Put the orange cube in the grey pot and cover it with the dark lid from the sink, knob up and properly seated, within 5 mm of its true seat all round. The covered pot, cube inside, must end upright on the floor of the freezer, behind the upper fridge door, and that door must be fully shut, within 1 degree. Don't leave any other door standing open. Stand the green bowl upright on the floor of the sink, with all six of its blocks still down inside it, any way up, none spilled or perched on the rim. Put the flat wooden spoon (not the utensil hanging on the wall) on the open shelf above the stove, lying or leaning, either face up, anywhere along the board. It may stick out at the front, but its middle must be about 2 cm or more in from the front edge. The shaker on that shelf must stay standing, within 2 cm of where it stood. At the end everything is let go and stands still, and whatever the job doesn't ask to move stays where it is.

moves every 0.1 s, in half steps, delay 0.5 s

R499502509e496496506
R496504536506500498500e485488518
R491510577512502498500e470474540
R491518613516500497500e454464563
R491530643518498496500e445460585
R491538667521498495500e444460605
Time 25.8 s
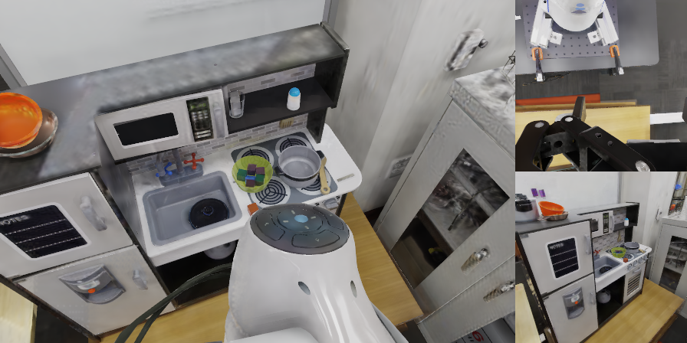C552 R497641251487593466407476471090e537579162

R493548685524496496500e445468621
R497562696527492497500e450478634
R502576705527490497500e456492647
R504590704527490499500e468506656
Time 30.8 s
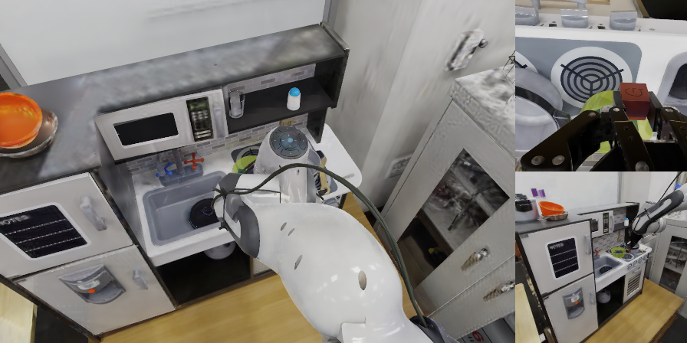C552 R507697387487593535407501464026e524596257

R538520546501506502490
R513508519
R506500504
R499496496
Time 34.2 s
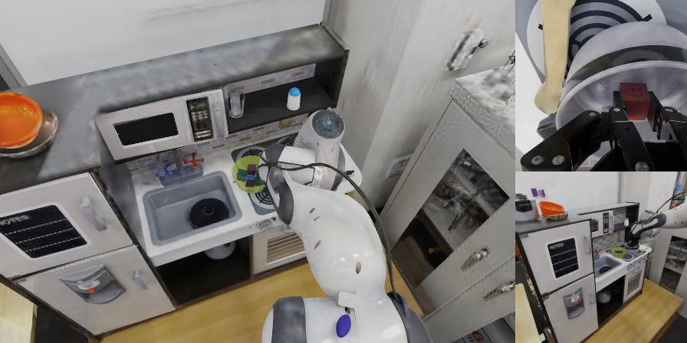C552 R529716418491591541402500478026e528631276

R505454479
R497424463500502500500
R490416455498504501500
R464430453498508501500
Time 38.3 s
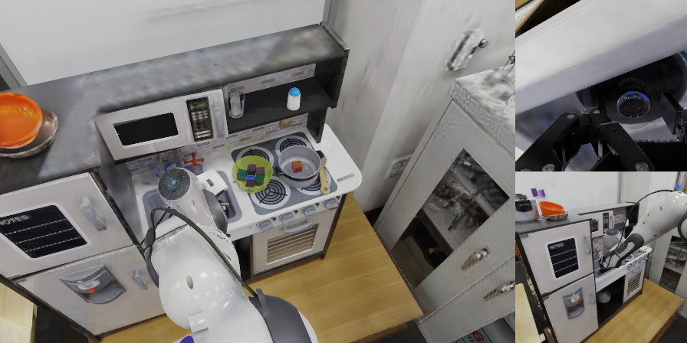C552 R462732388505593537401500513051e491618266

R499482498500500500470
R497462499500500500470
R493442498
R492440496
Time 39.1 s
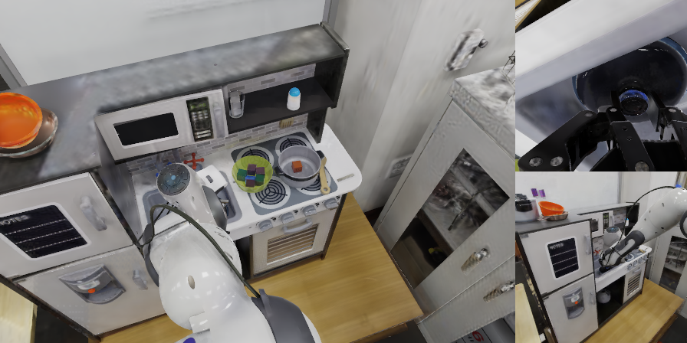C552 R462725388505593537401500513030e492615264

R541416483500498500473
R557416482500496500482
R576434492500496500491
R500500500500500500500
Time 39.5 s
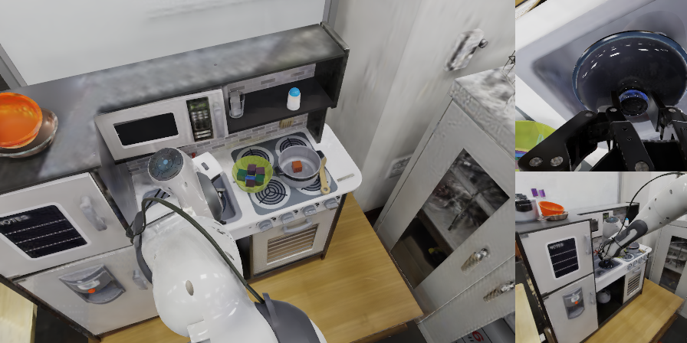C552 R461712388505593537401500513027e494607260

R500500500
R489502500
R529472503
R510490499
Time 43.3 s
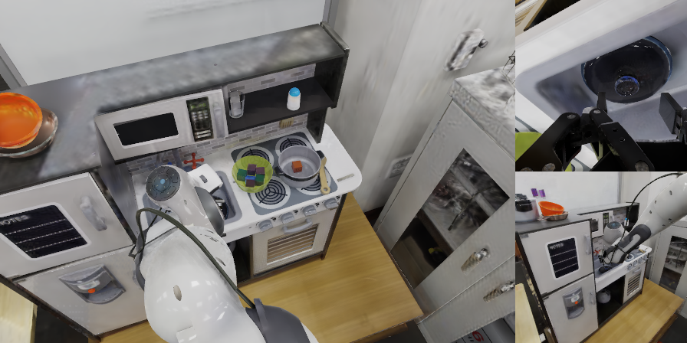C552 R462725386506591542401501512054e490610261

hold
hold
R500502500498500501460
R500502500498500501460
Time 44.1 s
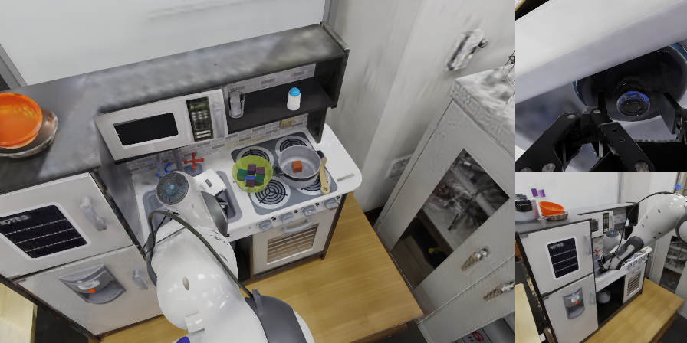C552 R462732390506591542401501512050e490620266

R499482498500500500470
R497464497
R495446493
R494444489
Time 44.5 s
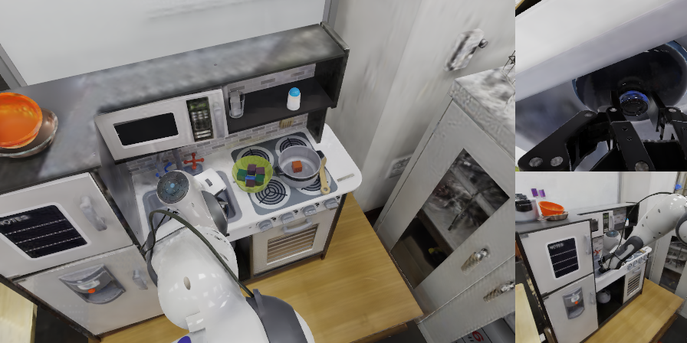C552 R462732391505591542401500512030e490619266

R497446491
R499444492
R508432487
R515426482
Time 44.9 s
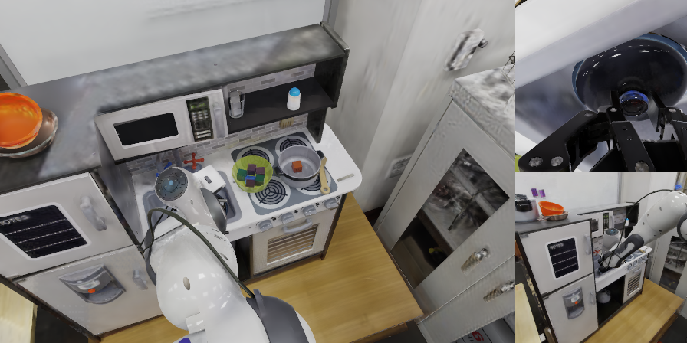C552 R461726391505591542401500512030e490617265

R535418473
R553414469500496500490
R576426482
R590440496500496500490
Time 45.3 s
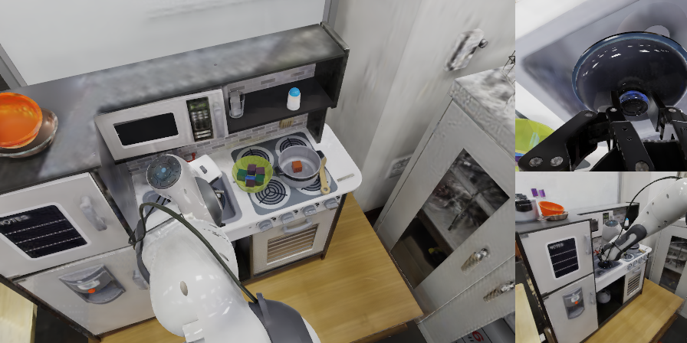C552 R461714390505591542401500512030e492608260

R604466523498496501490
R611474537498494501490
R620480551501494502490
R621486559501494502490
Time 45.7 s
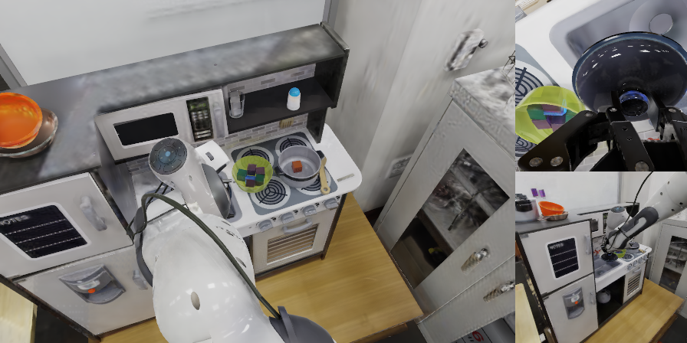C552 R471696385505591542401500511030e498598255

R618498564
R619500568498494501490
R606510571
R592518569
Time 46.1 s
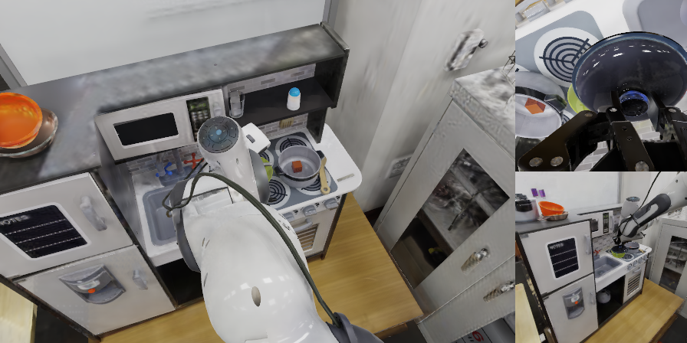C552 R495690392504591542400501507030e508596256

R561524559
R539520545
R514506523
R503498508
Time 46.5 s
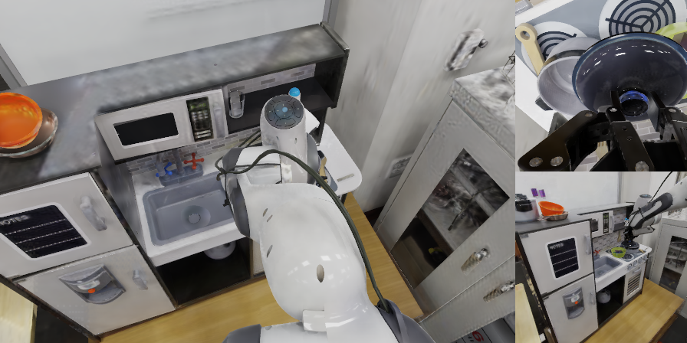C552 R521691405502591542400501504030e518604263

R497496499
R499496498
hold
hold
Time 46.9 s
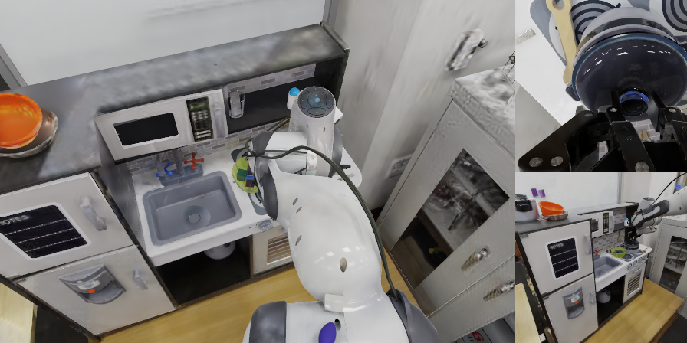C552 R531696415502591542400500504030e523614270

hold
hold
hold
hold
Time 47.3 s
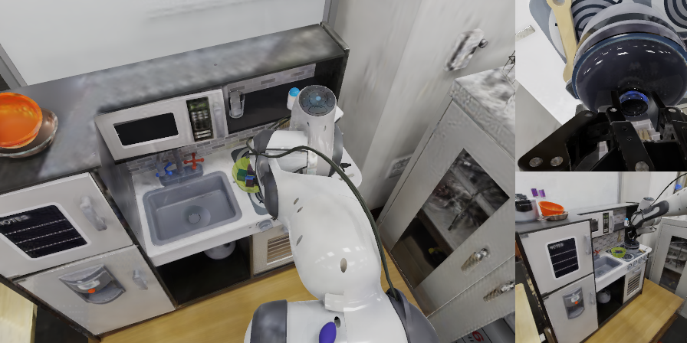C552 R530695415502591542400500504030e523616271

R498508501503500497490
R496516501504500494490
R498522501
R500516500
R505510502
R503508503
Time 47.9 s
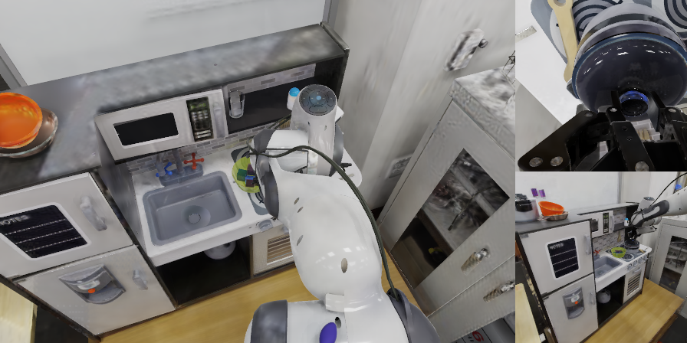C552 R530695414502591542400500504030e523615271

R501506504
hold
hold
hold
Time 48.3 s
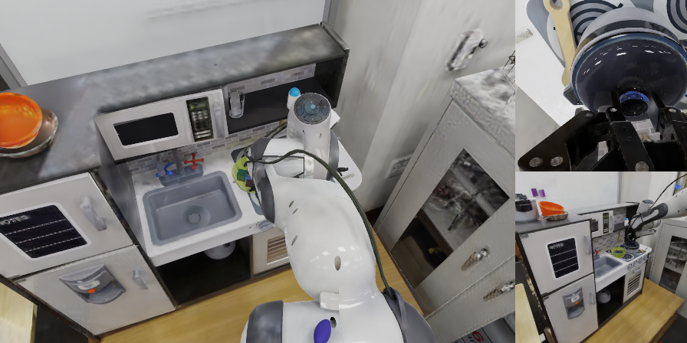C552 R530699414504590543400502504030e522616271

hold
R501500502500500500516
R500500500500500500516
R500500500500500500516
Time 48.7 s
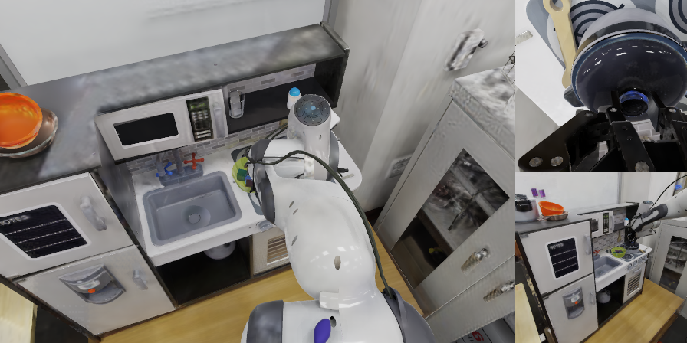C552 R530699414504590543400502504030e522616271

R500500500500500500509
R498480488
R496460478
R485450452496516508500
R475458437495528515500
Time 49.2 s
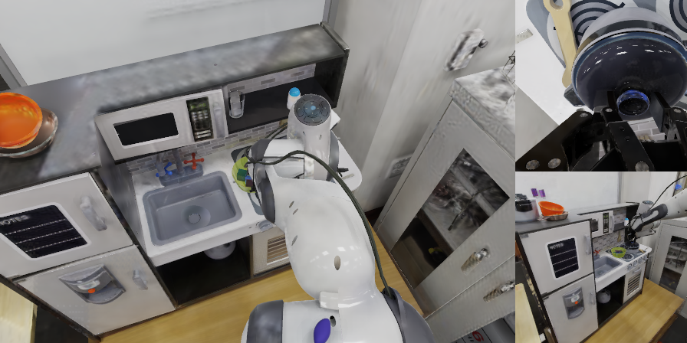C552 R530699415504590543400502504046e522615271

R453486434492542520500
R438502437490554527500
R422528453490552525500
R420540467491546522500
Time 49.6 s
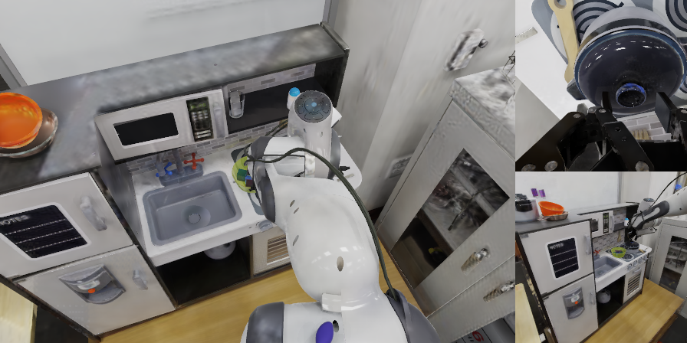C552 R529693411504590543400500508046e521610268

R440542481495534517500
R458534489498524511500
R485512495499512504500
R497502497
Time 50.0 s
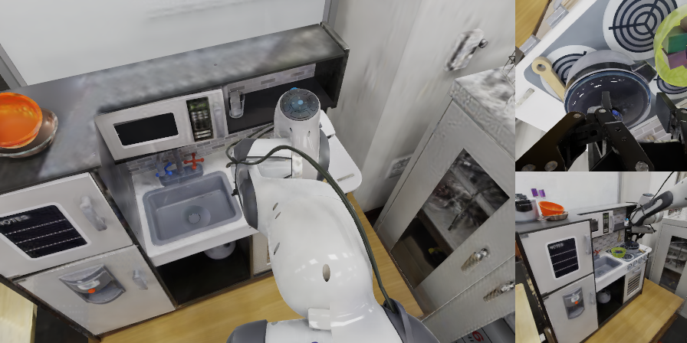C552 R516692399501594535411485543046e516602262

hold
hold
hold
hold
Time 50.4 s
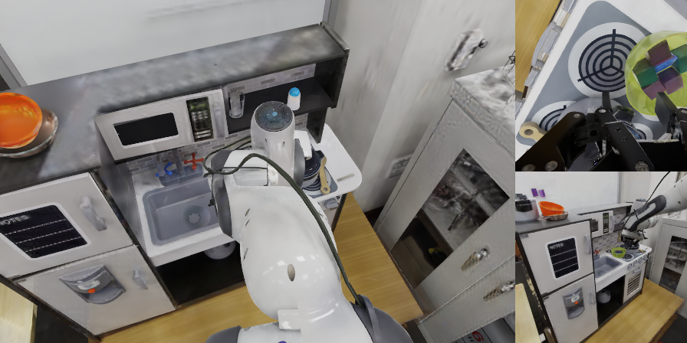C552 R507699396500595533422480559046e511602262

R500522506500500500478
R500544513500500500478
R500558519501500502481
R500554523501500502491
R499528515
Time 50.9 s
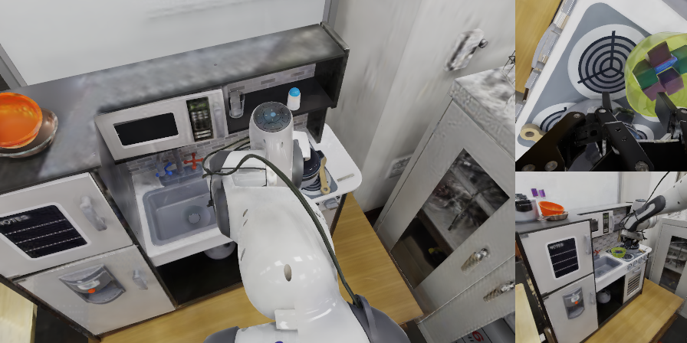C552 R507699396500595533422480559046e511603263

R497514510
R499504503
hold
hold
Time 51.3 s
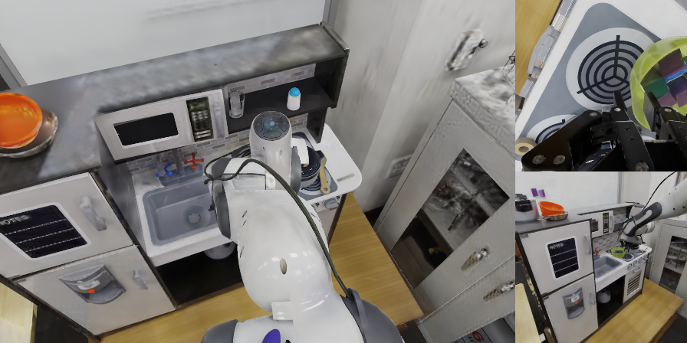C552 R507709398500595532422480559024e511607265

hold
hold
hold
hold
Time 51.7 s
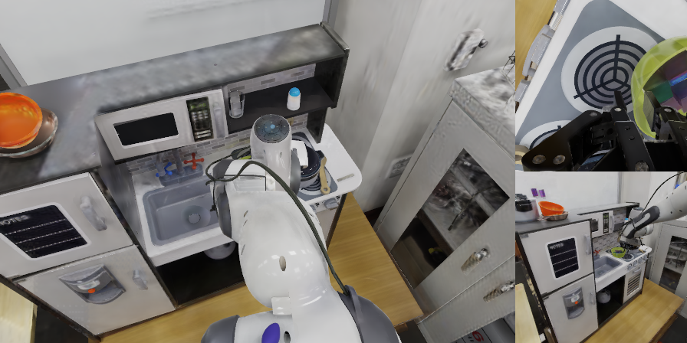C552 R508711399500595532422480559024e511610267

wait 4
R500500500500500500476
R500500500500500500476
R500500500500500500479
R500500500500500500489
R502480493
R505460485
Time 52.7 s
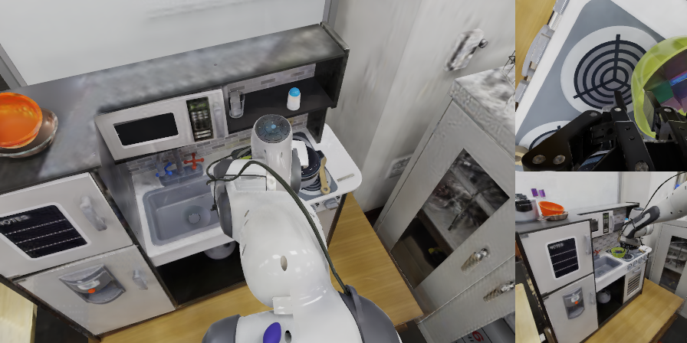C552 R507711399500595532422480559021e511610267

R507458483
R505476485
R502500495
hold
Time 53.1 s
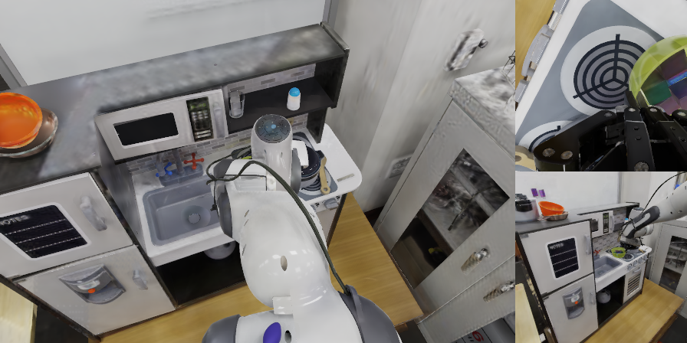C552 R507710399500595532422479559003e511609267

hold
hold
hold
hold
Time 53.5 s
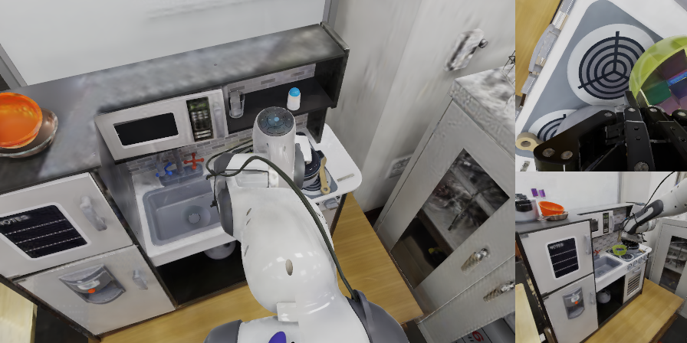C552 R508705397499595532422479559003e511606264

hold
hold
hold
hold
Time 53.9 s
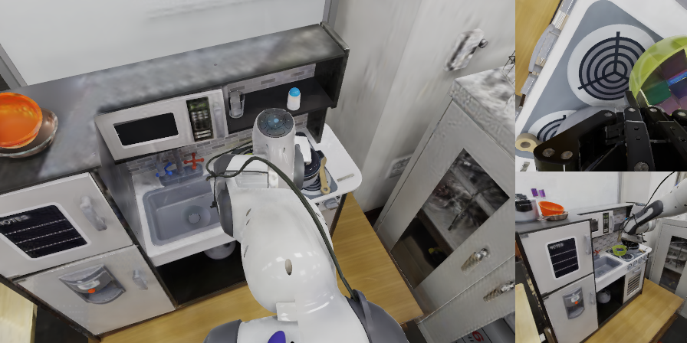C552 R508705397499595532422479559003e511605264

R478496493500490500497
R454490484500482500497
R425486473501474502497
R414488467500468500497
R410504462500464500497
R414516460501464502497
R422524466501466502497
R429520474501468502497
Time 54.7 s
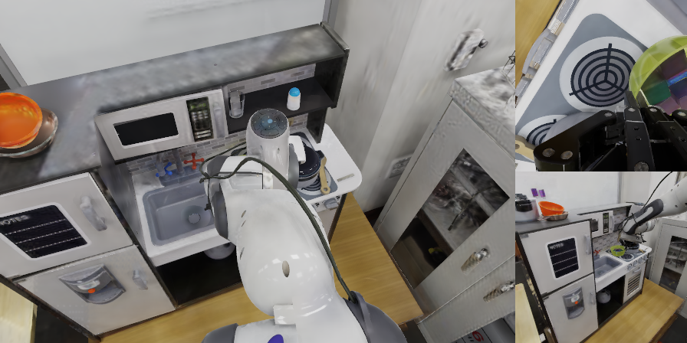C552 R500703394496595532415480549003e510603262

R430510489501470502497
R432506499501472502497
R450522507499480503497
R467536508498486501497
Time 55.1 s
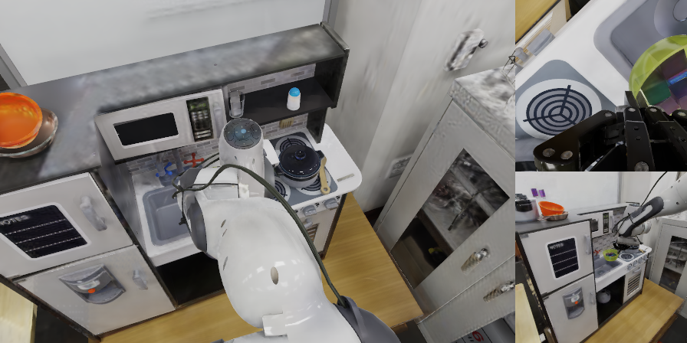C552 R481705386488595530405480526003e508600260

R486562507500492500497
R491578505
R498580505
R498572507
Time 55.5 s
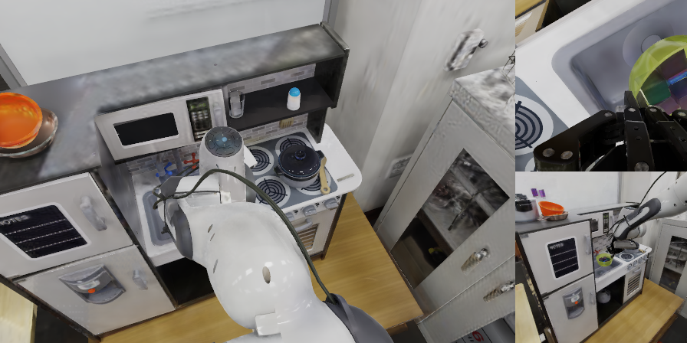C552 R468708384482595527402480507003e507602261

R498538505
R498518505
hold
hold
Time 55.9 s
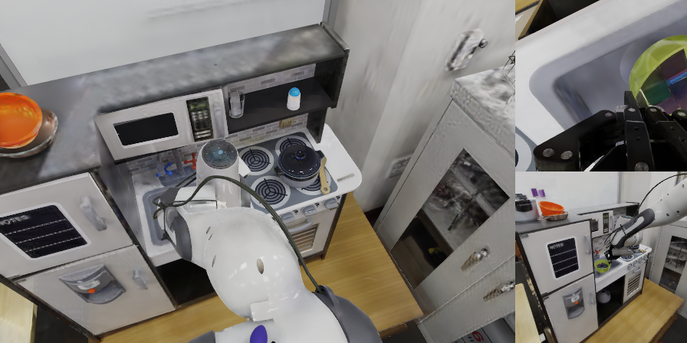C552 R466723384482595526402480504003e506609265

hold
hold
hold
hold
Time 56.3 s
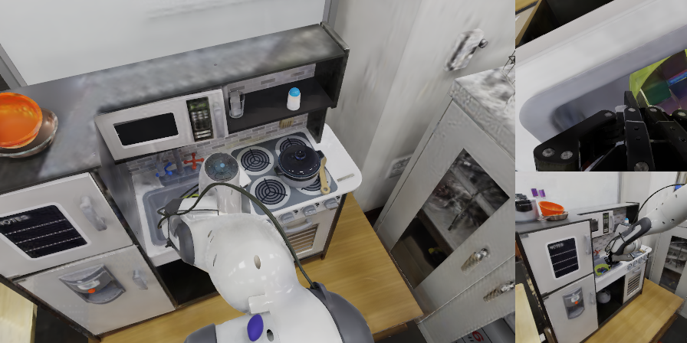C552 R466728385482595527402480504003e505613268

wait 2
R500500500500500500517
R500500500500500500517
R500500500500500500515
R500498500500500500506
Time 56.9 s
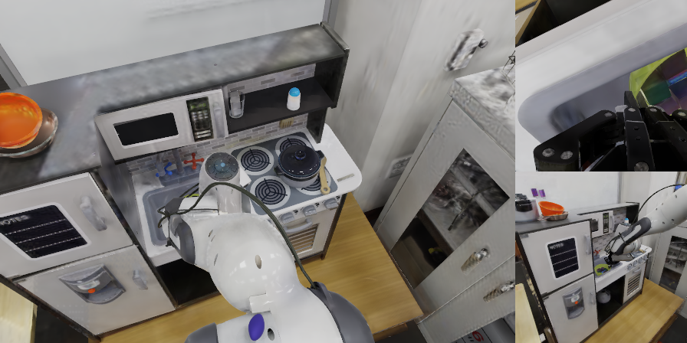C552 R466728385481595527402480504003e505613268

R504478494
R508460487
R506430475500498500500
R499418466499496498500
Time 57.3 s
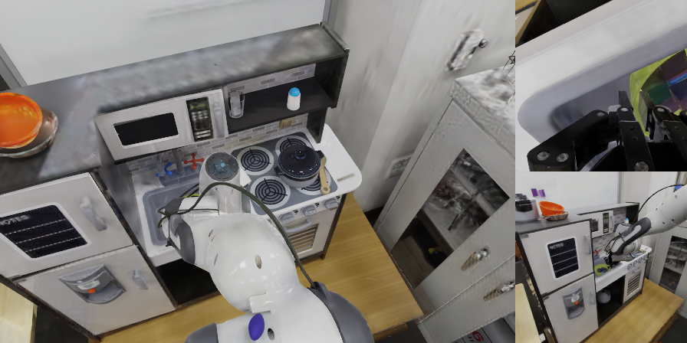C552 R466728385481595527402480504021e505613268

R476412456499492496500
R458412447497490492500
R451410428499488492500
R459408415500488489500
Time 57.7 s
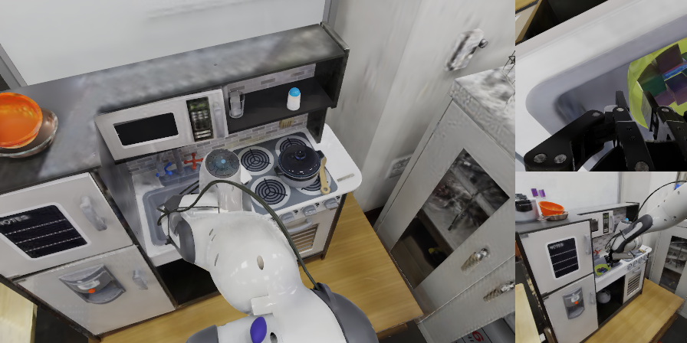C552 R467721384481594527402480503020e506608265

R470410402501490491500
R470412398499490492500
R470414396499490492500
R470414398499492492500
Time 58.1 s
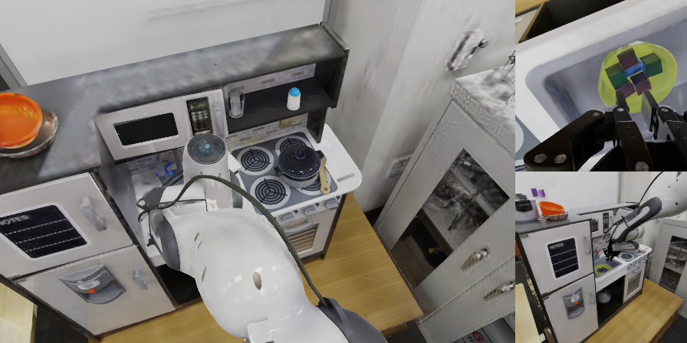C552 R458702374482595525402483495020e506595254

R463412403499490492500
R457414407499490492500
R447416421499490492500
R439418430501490491500
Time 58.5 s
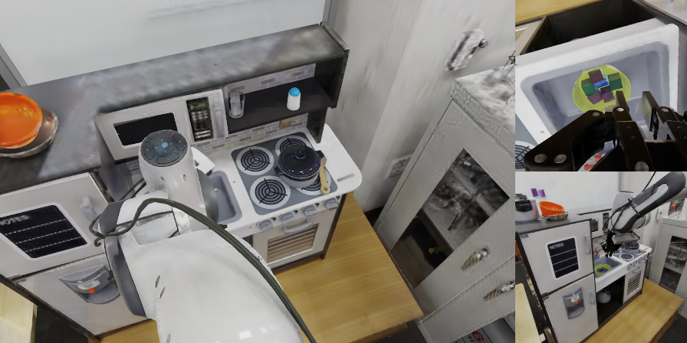C552 R451683354486596523402489486020e506582237

R432422446501490491500
R429422455499490492500
R444442469498492494500
R462460482500496494500
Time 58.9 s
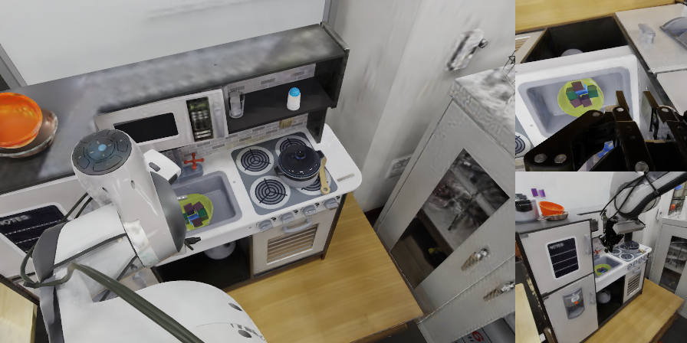C552 R441664335489597522403494478020e508575222

R485488495
R493498498
R504502501
R505500502
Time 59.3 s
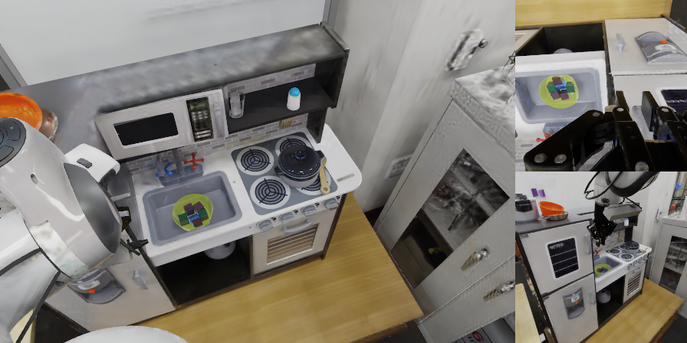C552 R426648324492597521405499470020e507573217

hold
hold
R496502518500500500530
R487506536500500500530
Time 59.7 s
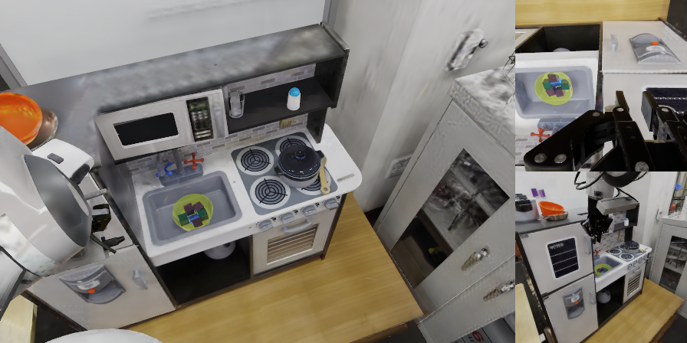C552 R424647324494597521405500470020e505574218

R478512559500500500527
R476518564498500501518
R482514551500500500509
R487510536
